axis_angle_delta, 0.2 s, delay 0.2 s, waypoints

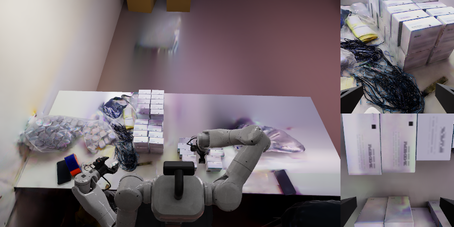R 333 -182 142, 0 0 -100, 100 -1 0, 89. L 248 401 229, 73 -35 -59, -38 -92 6, 90. Camera -186 37 1439, 56 0 -83, 2 -100 1

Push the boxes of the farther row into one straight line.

right position: -0.2 0.3 -4.0; rotation: 0.87 -0.41 0.27 0.8; gripper: 9.0
